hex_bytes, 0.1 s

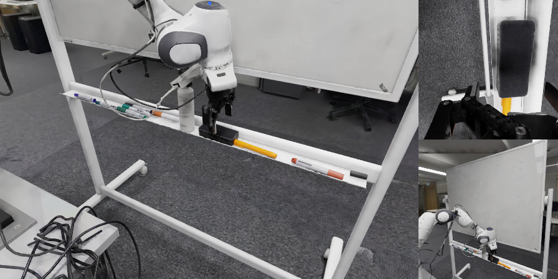R 38 416 716, 10 98 15, 54 -18 82, 88. Camera 479, 0 55 83, 100 0 0

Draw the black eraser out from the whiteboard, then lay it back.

7FD81E84D800800800000
